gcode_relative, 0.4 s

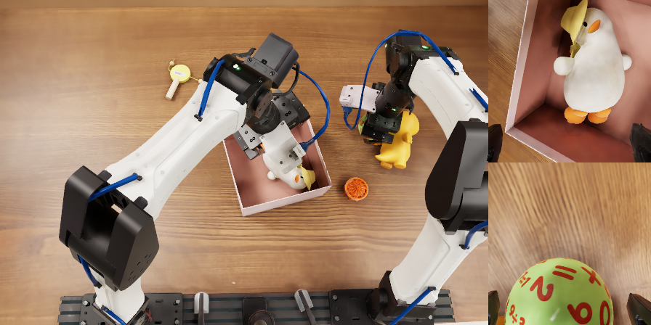R 395 -281 41, 0 0 -100, 95 -32 1, 87. L 327 -50 146, 3 -39 -92, -48 80 -36, 87. Camera 64 29 785, 31 -1 -95, -2 -100 1

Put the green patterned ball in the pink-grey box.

T1 G91 G1 X-0.5 Y-0.8 Z-1.8 A0.0 B0.0 C0.0 S87.7
T2 G91 G1 X0.0 Y0.0 Z0.0 A0.0 B0.0 C0.0 S88.5
